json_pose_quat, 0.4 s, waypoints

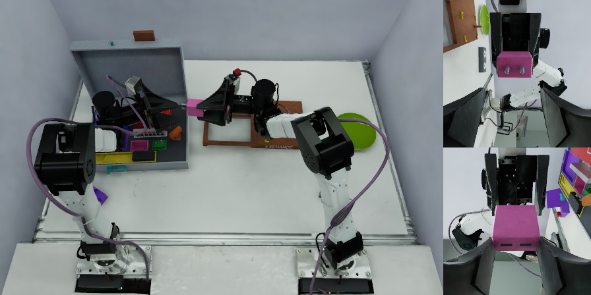R 392 69 203, 9 100 3, -2 3 -100, 48. L 385 151 204, 42 -91 -4, 3 -3 100, 68. Camera -166 6 976, 49 0 -87, 1 -100 0
{"right": {"position": [0.392, 0.069, 0.203], "rotation": [0.717, -0.696, 0.038, -0.022], "gripper": 0.048}, "left": {"position": [0.385, 0.151, 0.204], "rotation": [0.678, 0.703, 0.159, 0.145], "gripper": 0.068}}

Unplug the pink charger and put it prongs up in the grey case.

{"right": {"position": [0.392, 0.069, 0.201], "rotation": [0.715, -0.698, 0.040, -0.021], "gripper": 0.035}, "left": {"position": [0.406, 0.110, 0.205], "rotation": [0.677, 0.707, 0.149, 0.142]}}
